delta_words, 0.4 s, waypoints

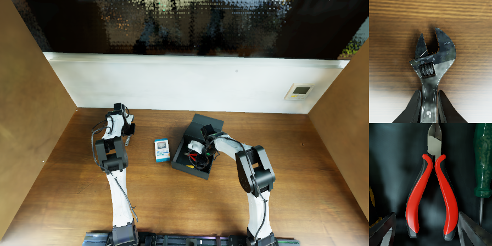R 96 881 450, -32 94 8, 35 4 94, 63. L -321 884 614, 1 97 25, 100 0 -1, 16. Camera 901, 1 78 62, 100 -2 0

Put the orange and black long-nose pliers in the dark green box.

R right 4 up 93 away 7 tipaway 3 cw 2 tipleft 1 open 1 L right 31 up 55 near 6 tipaway 1 cw 9 close 16
